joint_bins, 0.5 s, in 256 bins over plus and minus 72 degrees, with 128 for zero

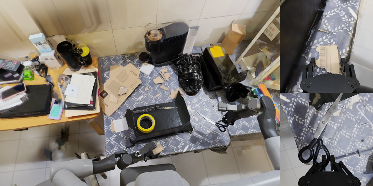R joints 122 79 -131 -79 26 9 79, 379 -469 148, 6 28 -96, 97 -26 -2, 11. L joints -54 48 105 -121 -58 17 16, 271 -45 14, 29 -72 -64, -92 -39 2, 64. Camera 79 48 1250, 44 -2 -90, -9 -100 -2

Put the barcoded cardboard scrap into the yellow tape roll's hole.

119 107 137 111 142 145 116 0 126 130 126 123 125 132 129 200
